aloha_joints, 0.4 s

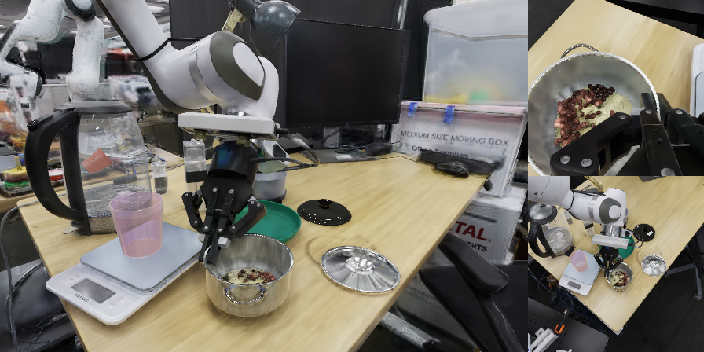R joints -3 39 -15 -106 -12 104 -25, 411 -219 57, -69 -16 -70, -23 97 0, 9. Camera 142 -441 290, 84 44 -32, 47 -88 3
[-0.059, 0.679, -0.254, -1.845, -0.210, 1.813, -0.444, 0.10]

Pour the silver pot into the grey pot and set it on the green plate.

[-0.025, 0.449, -0.262, -1.905, -0.271, 1.787, -0.554, 0.00]
